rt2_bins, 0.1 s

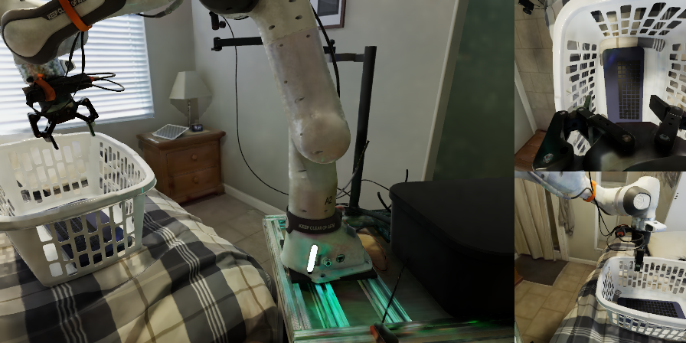R 600 -197 305, -14 -20 -97, 79 57 -23, 86. Camera 188 656 513, -9 -94 -34, -100 9 0

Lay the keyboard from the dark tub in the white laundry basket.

0 129 128 128 128 127 128 0
